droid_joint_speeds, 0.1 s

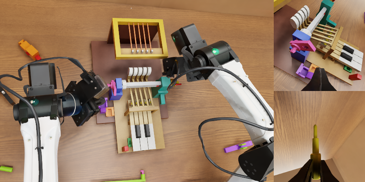R joints 24 116 106 -71 34 -75, 431 -169 186, 36 -46 -81, 93 18 32, 13. L joints 6 84 61 -52 52 54, 302 145 193, 23 -78 -59, -86 -44 24, 0. Camera 140 206 860, 27 -23 -93, -6 -97 23

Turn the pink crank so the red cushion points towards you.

[0.55, -0.14, -0.15, -0.23, 0.54, -0.56, 1.00, -0.20, 0.07, -0.15, 0.37, -0.04, -0.24, 1.00]
